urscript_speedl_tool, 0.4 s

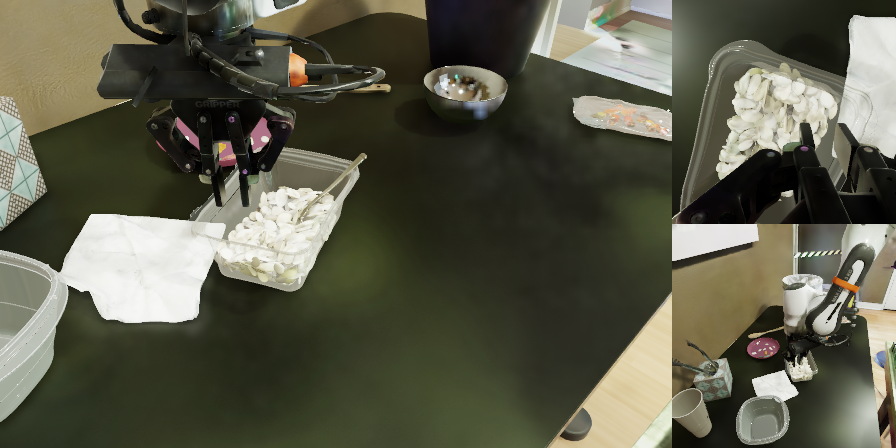R -105 335 473, 1 100 0, -100 1 3, 22. Camera 435, -1 62 78, 100 1 0

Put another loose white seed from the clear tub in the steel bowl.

speedl(in_tool([-0.007, 0.008, 0.080, 0.00, 0.00, 0.00]), a=5)
rq_move(187)
